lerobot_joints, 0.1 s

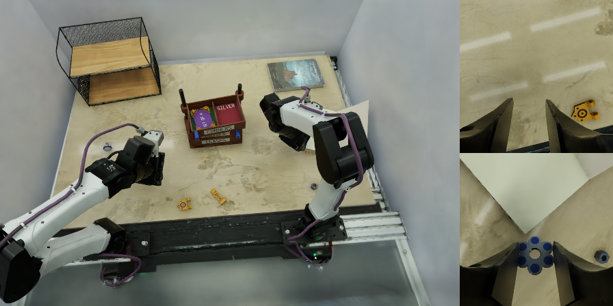R joints 17 99 62 -53 43 69, 293 -308 66, 19 -65 -74, -81 -52 25, 42. L joints -36 58 36 -34 -12 -18, 202 185 93, 54 -15 -83, -26 -96 0, 40. Camera -166 -35 902, 47 -3 -88, -8 -100 -1
{"right_j1.pos": 17.2, "right_j2.pos": 98.9, "right_j3.pos": 61.8, "right_j4.pos": -52.6, "right_j5.pos": 42.7, "right_j6.pos": 69.0, "right_grip.pos": 47, "left_j1.pos": -36.1, "left_j2.pos": 58.4, "left_j3.pos": 35.7, "left_j4.pos": -34.4, "left_j5.pos": -12.0, "left_j6.pos": -17.5, "left_grip.pos": 45}

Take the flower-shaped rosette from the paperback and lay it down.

{"right_j1.pos": 16.4, "right_j2.pos": 96.4, "right_j3.pos": 63.6, "right_j4.pos": -57.8, "right_j5.pos": 29.9, "right_j6.pos": 60.3, "right_grip.pos": 0, "left_j1.pos": -36.1, "left_j2.pos": 58.4, "left_j3.pos": 35.7, "left_j4.pos": -34.4, "left_j5.pos": -12.0, "left_j6.pos": -17.5, "left_grip.pos": 45}
